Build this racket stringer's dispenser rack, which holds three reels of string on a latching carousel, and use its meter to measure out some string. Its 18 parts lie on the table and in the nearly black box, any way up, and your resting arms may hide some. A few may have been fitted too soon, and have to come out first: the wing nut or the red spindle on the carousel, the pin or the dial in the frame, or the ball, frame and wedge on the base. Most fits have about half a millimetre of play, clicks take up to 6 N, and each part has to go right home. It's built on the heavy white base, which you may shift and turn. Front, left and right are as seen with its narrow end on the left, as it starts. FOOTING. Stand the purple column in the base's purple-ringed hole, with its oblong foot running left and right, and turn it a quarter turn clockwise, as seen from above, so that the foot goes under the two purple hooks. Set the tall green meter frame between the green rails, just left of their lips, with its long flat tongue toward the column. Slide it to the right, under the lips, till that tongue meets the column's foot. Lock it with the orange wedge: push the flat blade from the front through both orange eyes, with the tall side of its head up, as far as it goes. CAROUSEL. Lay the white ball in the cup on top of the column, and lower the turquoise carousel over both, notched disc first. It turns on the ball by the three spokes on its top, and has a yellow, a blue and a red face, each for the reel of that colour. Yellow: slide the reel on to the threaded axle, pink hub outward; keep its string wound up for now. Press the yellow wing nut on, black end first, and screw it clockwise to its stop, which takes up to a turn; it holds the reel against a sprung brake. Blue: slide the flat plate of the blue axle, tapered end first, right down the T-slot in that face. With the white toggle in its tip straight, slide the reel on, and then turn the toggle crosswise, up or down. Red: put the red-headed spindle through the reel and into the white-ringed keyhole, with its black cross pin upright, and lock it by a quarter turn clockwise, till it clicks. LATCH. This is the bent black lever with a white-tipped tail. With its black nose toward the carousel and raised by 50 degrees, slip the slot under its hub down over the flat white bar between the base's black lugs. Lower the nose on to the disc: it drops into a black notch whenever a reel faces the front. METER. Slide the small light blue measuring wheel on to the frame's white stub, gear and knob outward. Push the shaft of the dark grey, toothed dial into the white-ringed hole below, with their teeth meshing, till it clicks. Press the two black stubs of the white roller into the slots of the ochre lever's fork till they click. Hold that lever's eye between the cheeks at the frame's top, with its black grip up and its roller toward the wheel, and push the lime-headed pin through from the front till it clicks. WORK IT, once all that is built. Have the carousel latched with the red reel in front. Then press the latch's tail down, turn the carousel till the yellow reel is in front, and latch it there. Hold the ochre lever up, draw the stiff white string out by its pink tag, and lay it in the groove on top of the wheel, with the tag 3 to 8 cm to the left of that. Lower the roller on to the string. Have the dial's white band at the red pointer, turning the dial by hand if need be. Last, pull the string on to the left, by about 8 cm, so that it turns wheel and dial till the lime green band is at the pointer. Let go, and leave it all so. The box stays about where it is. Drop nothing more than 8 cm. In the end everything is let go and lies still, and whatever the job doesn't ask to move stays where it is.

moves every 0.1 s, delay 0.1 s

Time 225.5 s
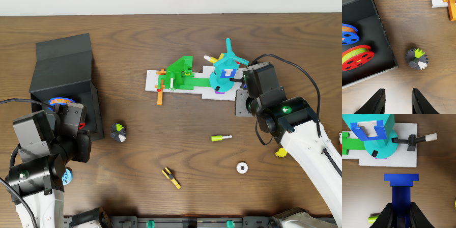C570 R549679328501585552600499499015 L441677301509582556599500484024

R473468521500494501490
R475491532501495501490
R484517530499497501490
R491523525
